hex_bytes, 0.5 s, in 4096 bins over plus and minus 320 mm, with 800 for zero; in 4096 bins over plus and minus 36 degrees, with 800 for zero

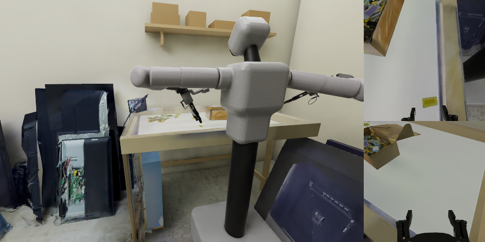R 797 169 1140, -55 58 60, 74 0 67, 70. L 112 266 985, 45 88 14, 28 1 -96, 55. Camera 314, 0 27 96, 100 0 0

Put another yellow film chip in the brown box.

8008008008008008000007FE8088C580F8077D937F
